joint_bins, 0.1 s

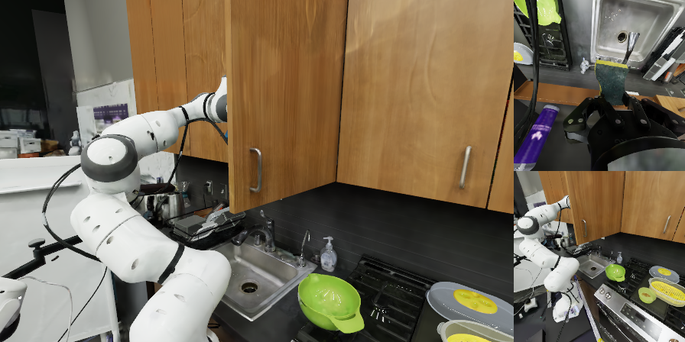R joints -47 -54 57 -103 49 102 -13, 422 408 570, 46 14 -87, -40 91 -6, 44. Camera -97 -447 722, 48 85 -20, 87 -49 0

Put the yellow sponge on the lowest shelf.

129 129 128 128 128 129 128 14
